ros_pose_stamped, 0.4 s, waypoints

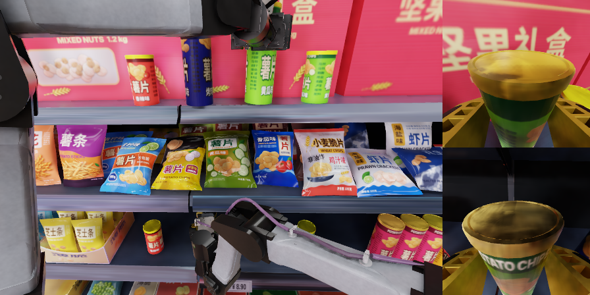R 451 80 -184, 100 5 -7, 6 -100 4, 69. L 409 -79 425, 97 -25 -5, -25 -97 -1, 69. Camera -132 -6 385, 91 5 -40, 4 -100 -2
right_pose: {position: {x: 0.4514, y: 0.0802, z: -0.1842}, orientation: {x: -0.729, y: -0.034, z: -0.683, w: 0.005}}
right_gripper: {position: 0.0689}
left_pose: {position: {x: 0.4089, y: -0.0787, z: 0.4249}, orientation: {x: 0.718, y: -0.096, z: 0.684, w: 0.085}}
left_gripper: {position: 0.0691}

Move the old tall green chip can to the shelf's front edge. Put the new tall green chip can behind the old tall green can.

right_pose: {position: {x: 0.3999, y: 0.0652, z: -0.1440}, orientation: {x: -0.704, y: 0.053, z: -0.708, w: -0.033}}
right_gripper: {position: 0.0585}
left_pose: {position: {x: 0.4089, y: -0.0787, z: 0.4250}, orientation: {x: 0.719, y: -0.097, z: 0.683, w: 0.085}}
left_gripper: {position: 0.0612}
